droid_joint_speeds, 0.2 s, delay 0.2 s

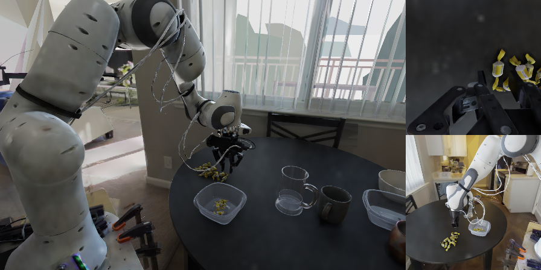R joints 14 35 -2 -113 3 149 -21, 599 120 62, -1 0 -100, -50 86 1, 34. Camera 46 -496 584, 52 76 -40, 82 -57 0

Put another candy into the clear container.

[0.02, 0.08, 0.00, 0.10, 0.00, -0.01, 0.02, 0.62]
